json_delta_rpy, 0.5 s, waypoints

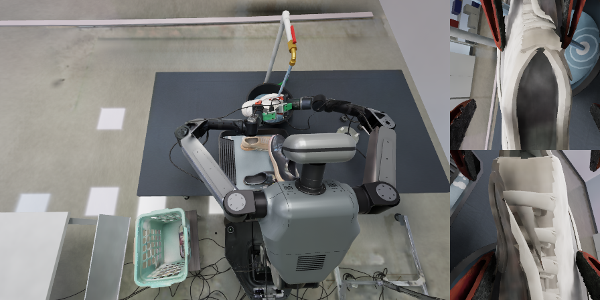R 531 -6 239, 26 86 -44, 73 12 67, 60. L 492 69 260, 72 -38 -58, -66 -11 -74, 91. Camera -67 288 1166, 36 -2 -93, -6 -100 0

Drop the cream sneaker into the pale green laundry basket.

{"right": {"position": {"x": 0.0, "y": 0.0, "z": -0.1}, "rotation": {"roll": 0.0, "pitch": 0.1, "yaw": 0.0}, "grip": 0.21}, "left": {"position": {"x": 22.6, "y": -15.9, "z": -19.9}, "rotation": {"roll": 0.0, "pitch": -0.1, "yaw": -0.7}}}
